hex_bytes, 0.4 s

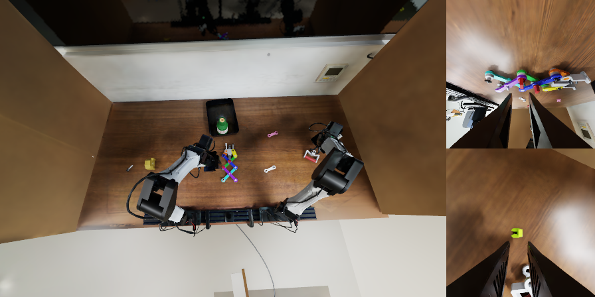R 563 857 367, 46 84 28, 53 0 -85, 27. L -30 835 229, 50 86 -3, 5 0 100, 26. Camera 910, -1 93 37, 100 1 0

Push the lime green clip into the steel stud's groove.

81D80F8CB8047E0802B9C80C7F6807800800800B7A
